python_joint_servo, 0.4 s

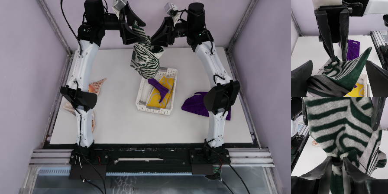R joints 15 118 128 -16 -82 -4, 411 -23 417, -12 99 -1, 99 12 -3, 12. L joints -16 125 153 -32 75 3, 411 19 469, -3 -100 -1, -100 3 2, 85. Camera -182 -7 953, 50 2 -87, 0 -100 -3
right.servo_j([0.259, 2.055, 2.237, -0.281, -1.425, -0.072])
right.gripper.move(0.012)
left.servo_j([-0.285, 2.180, 2.673, -0.562, 1.312, 0.053])
left.gripper.move(0.085)

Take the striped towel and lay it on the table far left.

right.servo_j([0.259, 2.049, 2.234, -0.277, -1.426, -0.074])
right.gripper.move(0.000)
left.servo_j([-0.286, 2.179, 2.682, -0.569, 1.309, 0.054])
